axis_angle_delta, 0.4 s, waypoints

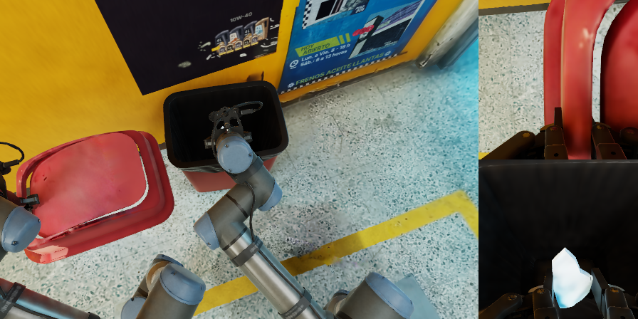R 566 91 514, 55 19 -81, 33 -94 0, 37. L 238 586 553, 11 19 -98, 50 -86 -11, 20. Camera 139 -19 1381, 38 6 -92, 16 -99 0

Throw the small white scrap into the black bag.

right position: 7.3 1.7 -2.4; rotation: -0.87 0.33 -0.37 0.2; gripper: 0.0
left position: 0.0 0.0 0.0; rotation: 0.21 -0.36 0.91 0.1; gripper: 0.0
